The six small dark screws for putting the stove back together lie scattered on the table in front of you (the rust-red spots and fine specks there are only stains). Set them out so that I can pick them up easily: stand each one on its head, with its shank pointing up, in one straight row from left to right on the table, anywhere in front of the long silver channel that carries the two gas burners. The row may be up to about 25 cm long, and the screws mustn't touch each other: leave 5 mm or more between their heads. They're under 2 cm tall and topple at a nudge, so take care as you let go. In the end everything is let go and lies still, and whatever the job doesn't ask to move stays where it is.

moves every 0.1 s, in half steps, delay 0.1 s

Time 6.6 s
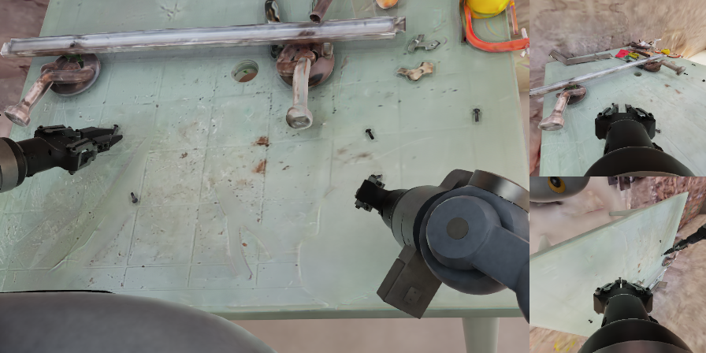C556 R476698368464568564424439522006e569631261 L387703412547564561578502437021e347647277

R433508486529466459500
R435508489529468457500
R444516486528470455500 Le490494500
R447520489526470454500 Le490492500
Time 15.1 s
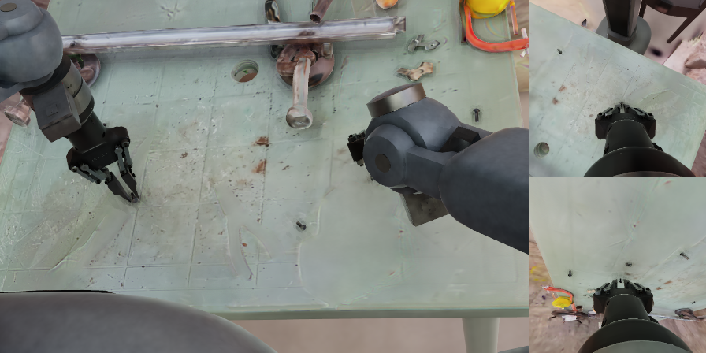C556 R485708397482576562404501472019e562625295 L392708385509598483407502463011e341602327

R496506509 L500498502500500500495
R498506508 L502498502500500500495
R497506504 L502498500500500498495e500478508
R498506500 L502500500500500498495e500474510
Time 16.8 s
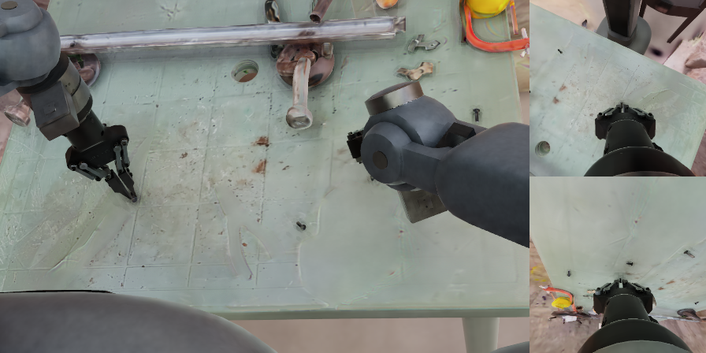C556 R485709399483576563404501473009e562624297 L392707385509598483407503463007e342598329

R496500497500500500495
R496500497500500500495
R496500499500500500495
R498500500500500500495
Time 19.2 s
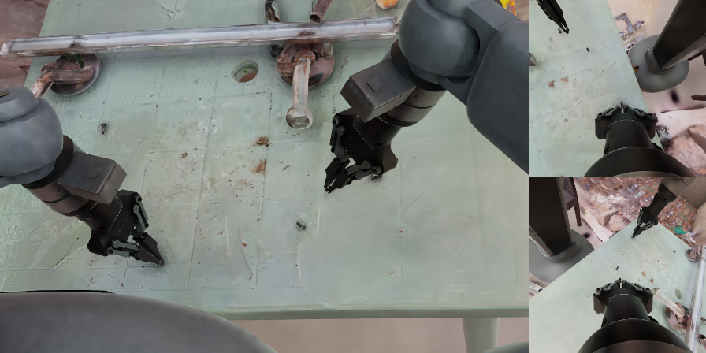C556 R466696368442581493455475586007e557630298 L404707357517598494458501409007e327598312

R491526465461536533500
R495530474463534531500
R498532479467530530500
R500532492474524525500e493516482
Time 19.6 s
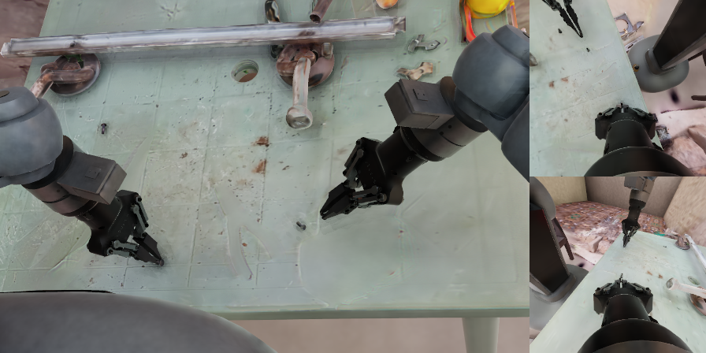C556 R463699362425565489477490597007e556634291 L405707357517598494458501409007e327598312

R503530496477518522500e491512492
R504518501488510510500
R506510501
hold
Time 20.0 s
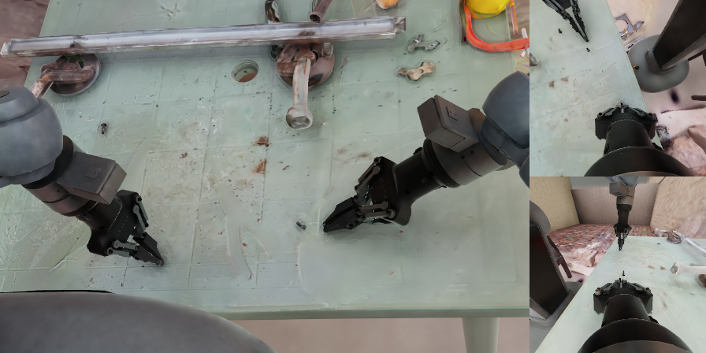C556 R463703361416554490488501599007e555637289 L405707357517598494458501409007e327598312

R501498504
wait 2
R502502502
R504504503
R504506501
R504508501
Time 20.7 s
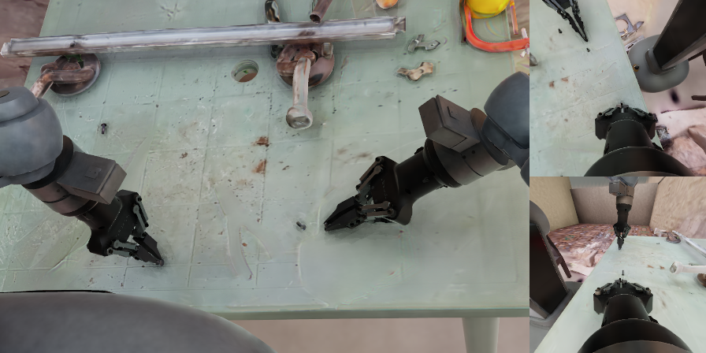C556 R463704362416554490488500599007e555637289 L405707357517598494458501409007e327598312

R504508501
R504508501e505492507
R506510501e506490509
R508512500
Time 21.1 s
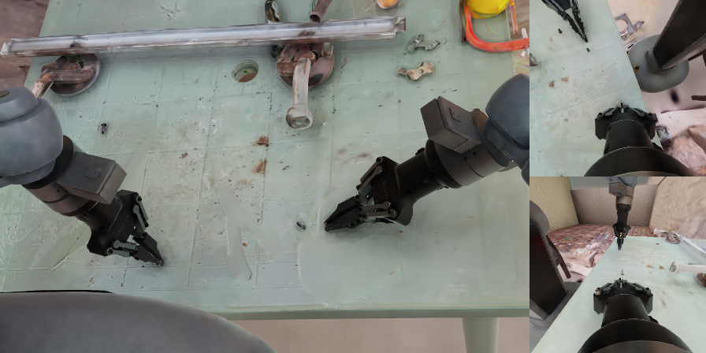C556 R463704362416553490488500599007e555636289 L405707357517598494458501409007e327598312

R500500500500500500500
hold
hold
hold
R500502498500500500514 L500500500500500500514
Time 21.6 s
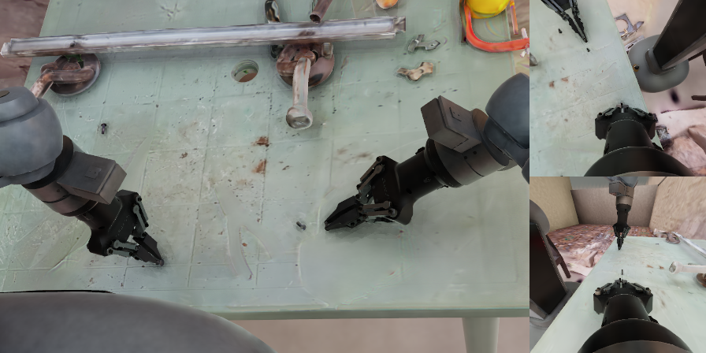C556 R463704362416553490488500599007e555636290 L405707357517598494458501409007e327598312

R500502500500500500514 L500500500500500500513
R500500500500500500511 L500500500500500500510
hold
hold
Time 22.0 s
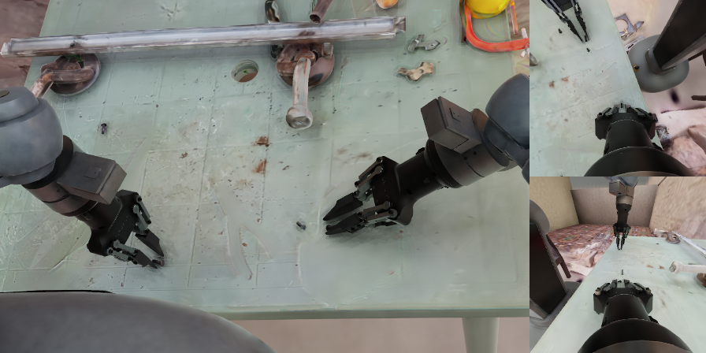C556 R463704362416553490488500599019e555636290 L405707357517598494458501409019e327598312

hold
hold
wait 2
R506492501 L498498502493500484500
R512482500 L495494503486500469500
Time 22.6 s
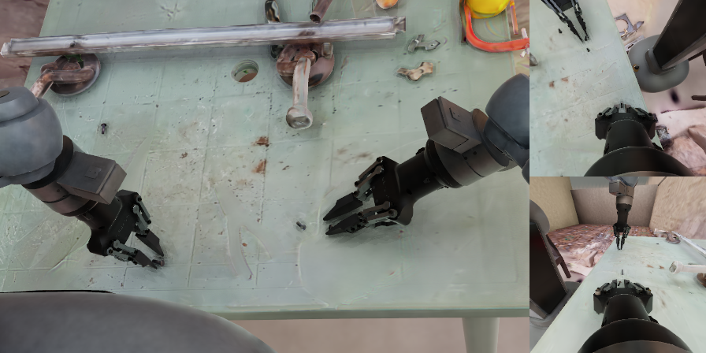C556 R464704362416553490488500599020e556635290 L406707356522597491457502410019e327598311

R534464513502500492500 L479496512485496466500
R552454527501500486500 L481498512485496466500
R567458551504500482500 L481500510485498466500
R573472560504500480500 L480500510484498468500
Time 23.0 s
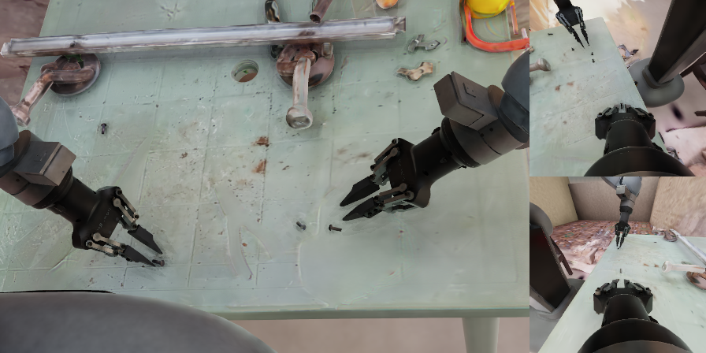C556 R471698365420559490488501599020e559631291 L405705357544588482458502409019e324599308

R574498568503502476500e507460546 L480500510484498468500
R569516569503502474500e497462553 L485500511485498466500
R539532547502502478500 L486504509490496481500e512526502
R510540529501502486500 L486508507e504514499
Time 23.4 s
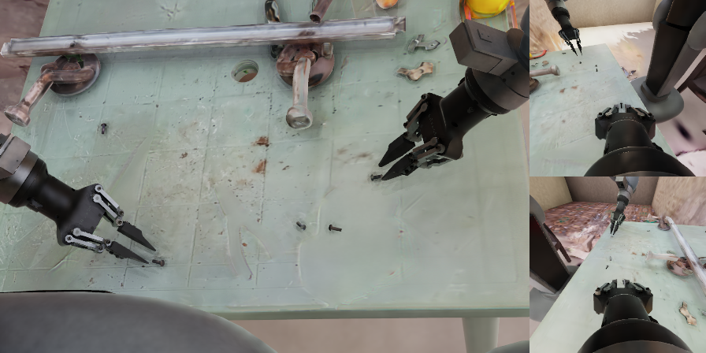C556 R484699378430571492489500599020e560625299 L403704357563573473458502409019e326602308

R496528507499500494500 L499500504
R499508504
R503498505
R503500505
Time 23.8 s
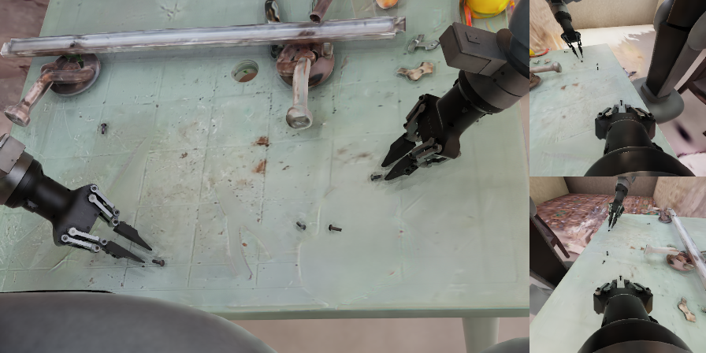C556 R484703379433574492489501599020e558625302 L402705358564572473459502409019e326604308

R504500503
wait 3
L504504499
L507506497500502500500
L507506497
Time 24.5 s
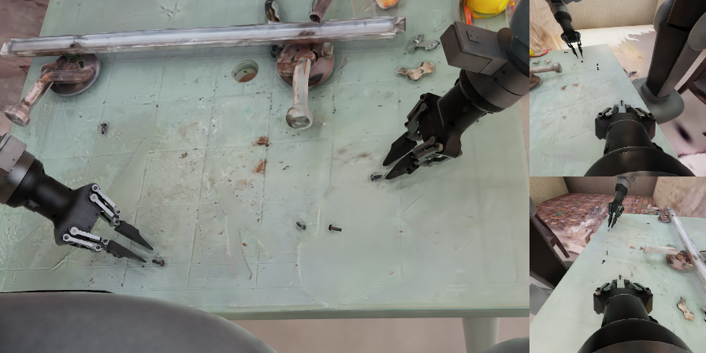C556 R485703380434574492489500599020e558625302 L402705358564572473459502409019e326604308

L505508495
L506510493
L506510493
L508508491500502500500
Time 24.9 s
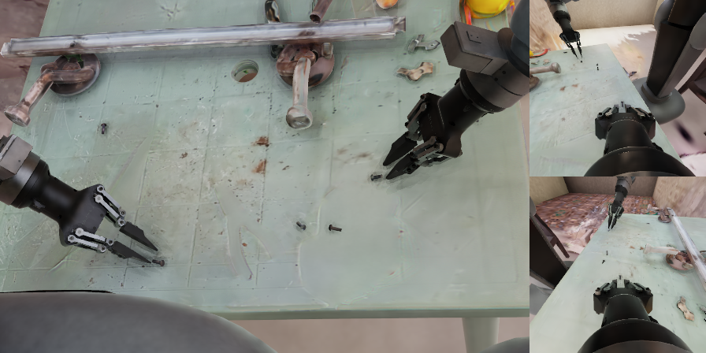C556 R485703380434574492489500599020e558625302 L404706358564572473459502409019e327605308

L508510491
L508508491
L504508493
L503508496
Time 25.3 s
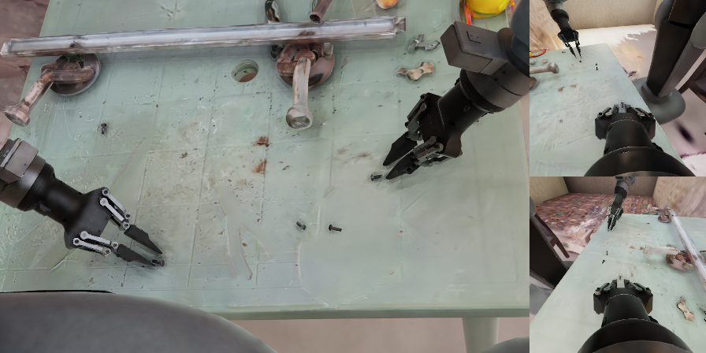C556 R485703380434574492489500599020e558625302 L405707357563572473458502409019e327605309

L501508496
L499510496
L498510498
L499512496e504496509
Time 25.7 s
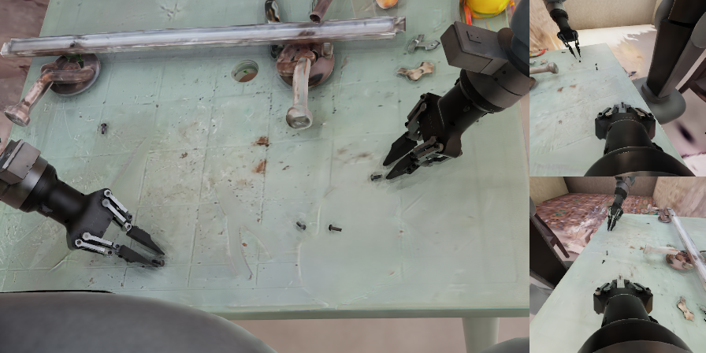C556 R485703380434574492489500599020e558625302 L405708357564572473458503409019e328605309

L500500500
L500500500500500500500
hold
hold
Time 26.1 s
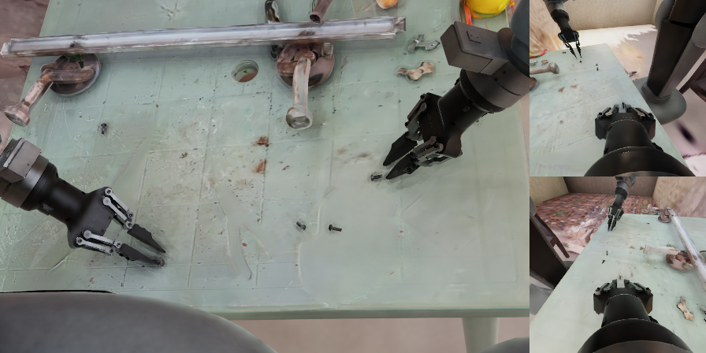C556 R485703380434574492489500599020e558625302 L406708358564572473458503409019e328605310

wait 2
L497504493500500500495
L496504491500500500495
L496504491500500500492
L495504493500500500493
L497502495500500502494
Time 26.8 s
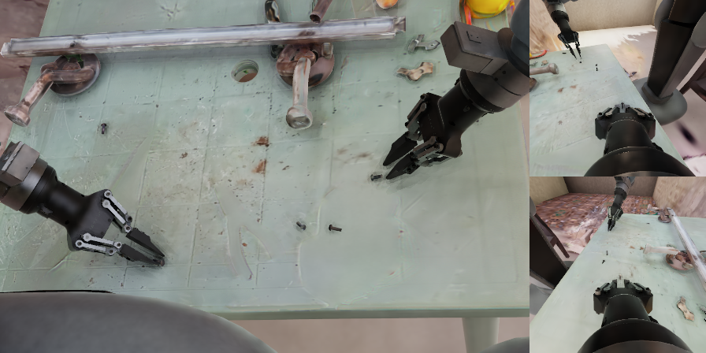C556 R485703380434574492489500599020e558625302 L405708357565571473458503409011e328605309

L496502497500500502495
L496502497500500502495
L496502497500500500495
L498502498500500500495
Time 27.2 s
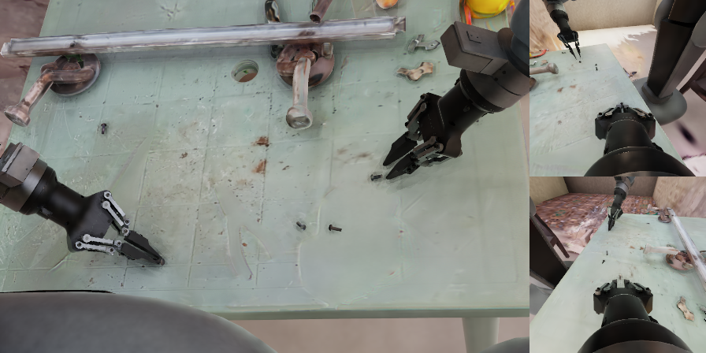C556 R485703380434574492489500599020e558625302 L405708357564572473458503409007e327604309

L498502498500500500495
L498502498500500500506
R491478486500508498500 L502488500513506499500
R483456472500516498500 L504476501527510495500
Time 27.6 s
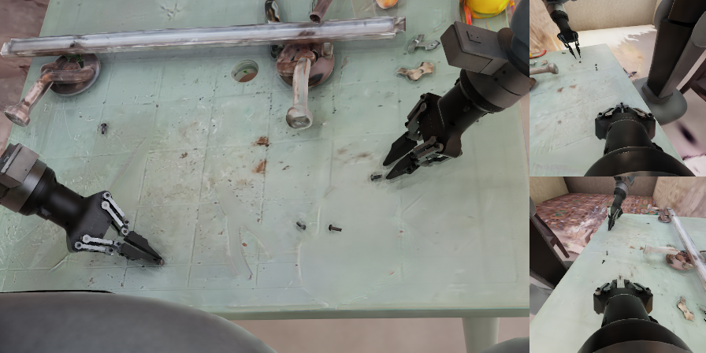C556 R485703380434575494491500600020e559624300 L405708357564572474458505409007e326604308

R461460441500518500500 L518464502542514492500
R441478418500520502500 L536456503553518491500
R433506411499520504500 L553456503557524491500
R433520419500518502500 L557460502558524494500
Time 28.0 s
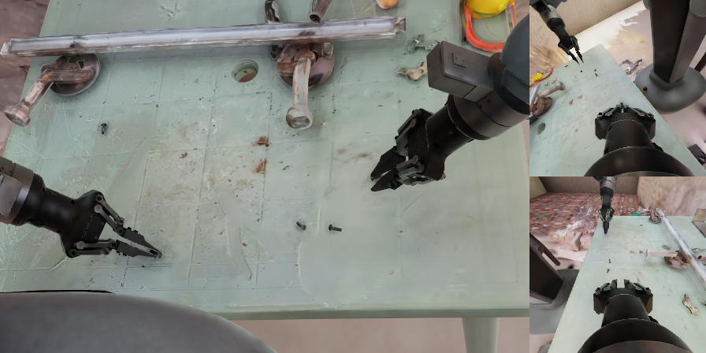C556 R479697371435575505508500600020e568624288 L406704359564577492449534421007e320598300

R444530444498514502500 L563466503560524498500e482494458
R457530469499508504500 L561472502559524502500e487502463
R480518490 L569474502558524504500
R491506492 L567480504558522508500
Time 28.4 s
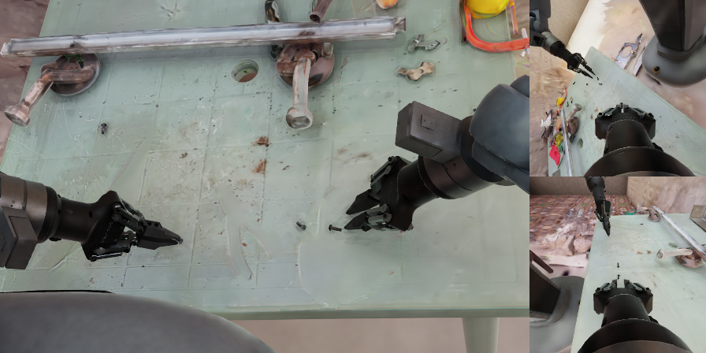C556 R470703362434575511517500599020e569627279 L416700361562577515437561452007e317597292

R496500497 L569482502557522512500
R496500497 L567490500556522514500
R496500497 L572494498554522517500
R496500497 L566500499553520521500
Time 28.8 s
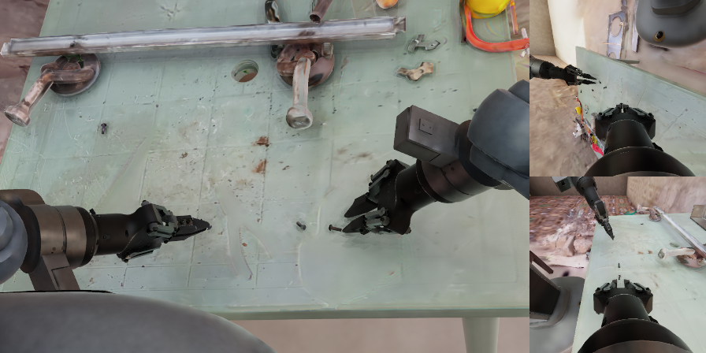C556 R469703362434575511517500599020e568627279 L427698365557572539424565491007e318600292

L565500501552518523500
L559508500550516527500e537568520
L557514500549514531500e545576521
L551518502548512532500
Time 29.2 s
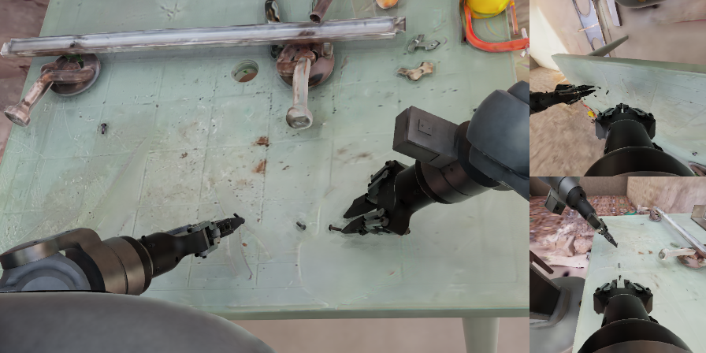C556 R469703362434574511517500599020e568627279 L438699367549564559414544525007e324611297

L540524502542512533500
L528530502538508534500
L516530503531504529500
L511532498524504523500
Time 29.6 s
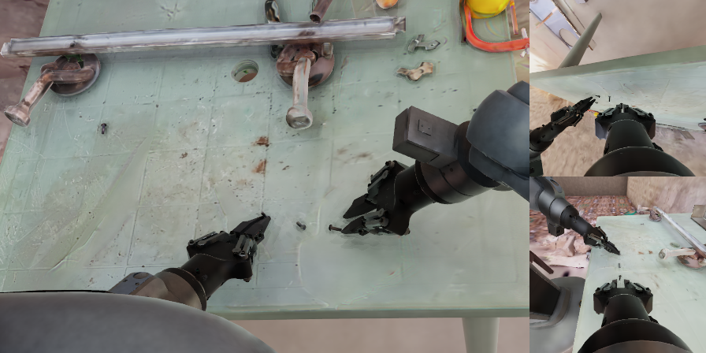C556 R469703362434574511517500599020e568627279 L445702367540553575409512540007e334624302

L499520504514502513500
L500510500
L499500506
L499498504
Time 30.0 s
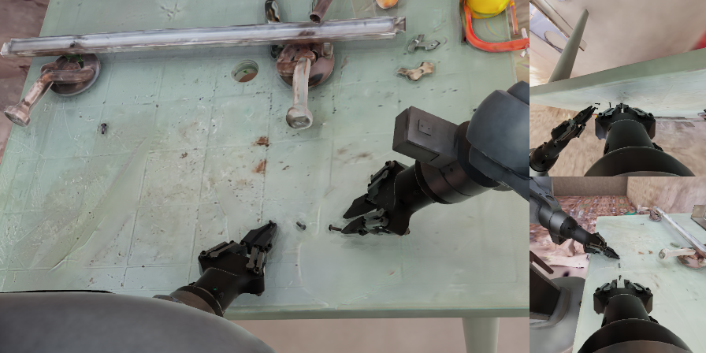C556 R469703362434574511517500599020e568627279 L446705367537550578409502542007e338629303

L499498504
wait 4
R496504499500502500500
R492508500
R494506499500502500500
R496506499
R494508499498504500500
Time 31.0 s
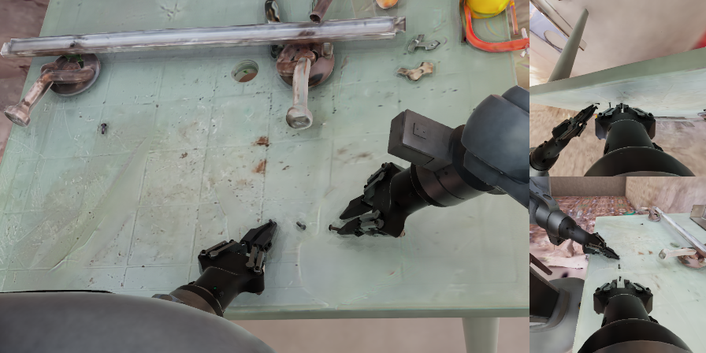C556 R468704362434574512518500598020e568628279 L446705367537550578409502542007e338629303

R494506499
R493506496
R494508499500504500500
R494506499
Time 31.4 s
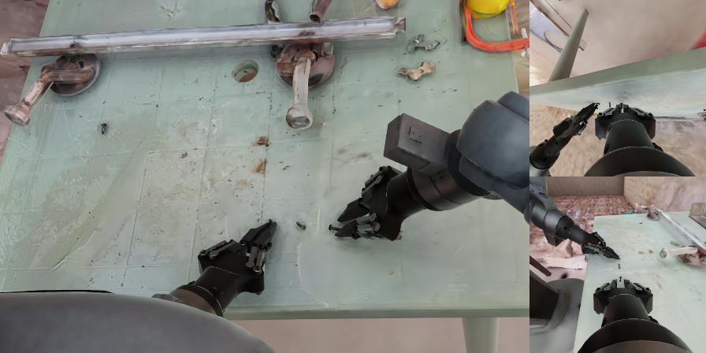C556 R466705362435574513521501598020e567629279 L446705367537550578409502542007e338629303

R496504497
R500504500
R502508500
R502510500
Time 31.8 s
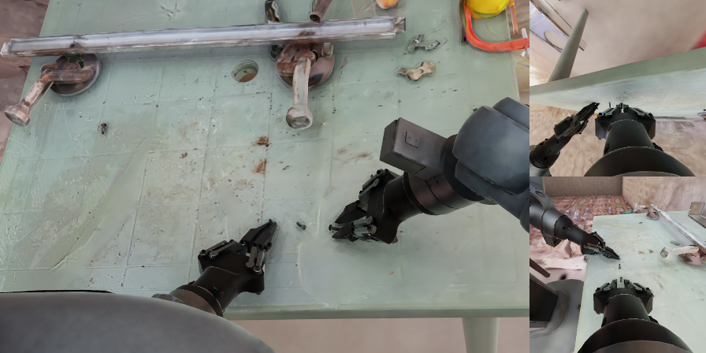C556 R465706362434574514522501598020e567630278 L446705367537550578409502542007e338629303

R502510500
R500500500
R500500500
hold
